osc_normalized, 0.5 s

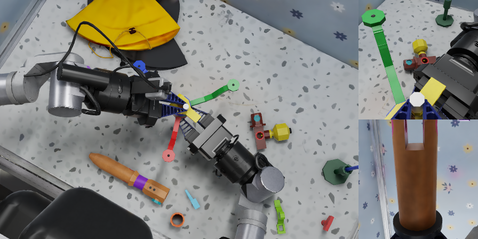R 401 17 171, 26 96 0, -96 26 0, 22. L 394 1 266, 37 -79 -49, -91 -42 0, 13. Camera 191 -101 1317, 16 9 -98, 48 -87 0

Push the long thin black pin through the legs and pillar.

[0.002, -0.003, -0.004, -0.002, 0.000, 0.000, 1.00, 0.005, -0.003, -0.013, -0.006, 0.004, 0.008, 0.47]
